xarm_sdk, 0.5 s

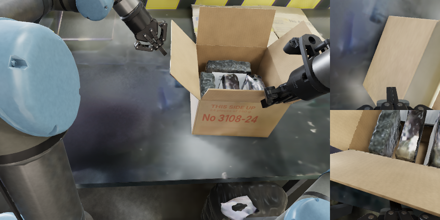R 289 -285 292, 35 27 -90, 21 -96 -20, 0. L 544 -23 271, -5 -57 -82, 31 -79 53, 0. Camera -117 18 761, 64 -5 -77, -5 -100 3
right.set_servo_cartesian([288.7, -284.7, 291.7, -167.3, -22.9, 7.3])
right.set_gripper_position(0)
left.set_servo_cartesian([543.8, -23.4, 271.1, 147.2, 12.2, 13.5])
left.set_gripper_position(0)

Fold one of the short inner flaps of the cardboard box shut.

right.set_servo_cartesian([318.7, -288.0, 306.4, -167.3, -23.0, 7.2])
right.set_gripper_position(1)
left.set_servo_cartesian([543.7, -23.4, 271.1, 147.1, 12.2, 13.5])
